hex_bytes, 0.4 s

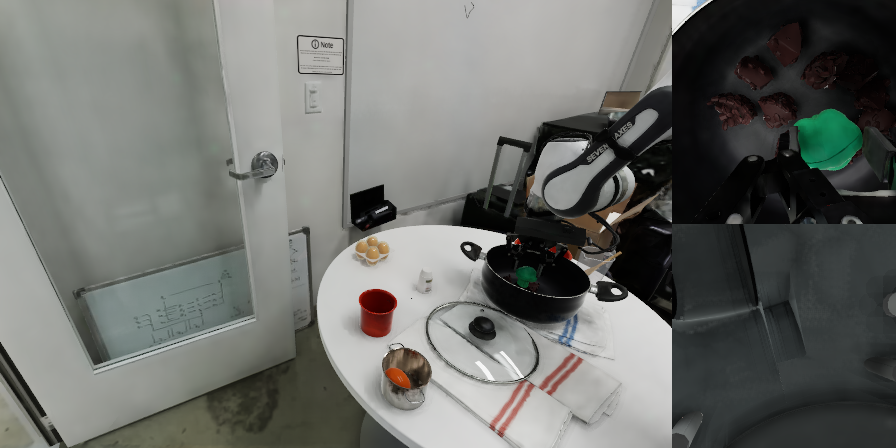R 508 493 703, 2 100 -2, -87 3 49, 47. Camera 595, 1 46 89, 100 -2 0

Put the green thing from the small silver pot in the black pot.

801801890800800800EA9
